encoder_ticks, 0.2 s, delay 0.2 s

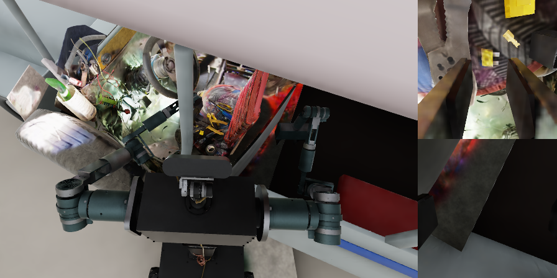R joints -70 74 100 -112 18 133 -5, 433 -406 137, 3 2 -100, 4 -100 -2, 80. L joints -137 -107 140 -51 -28 89 65, 577 68 63, 4 -9 -100, -91 41 -7, 24. Camera -170 -35 1263, 47 2 -88, 5 -100 1
1257,2890,3182,768,2248,3561,1994,80,490,835,3645,1465,1731,3056,2789,24

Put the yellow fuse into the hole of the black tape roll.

1257,2890,3182,768,2248,3561,1994,80,479,847,3689,1488,1682,3020,2778,23
